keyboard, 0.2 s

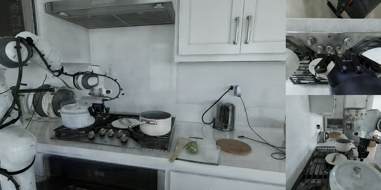R -273 346 1064, 2 100 5, -97 1 24, 39. Camera 468, 0 17 99, 100 1 0

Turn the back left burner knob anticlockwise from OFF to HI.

> f5 w6
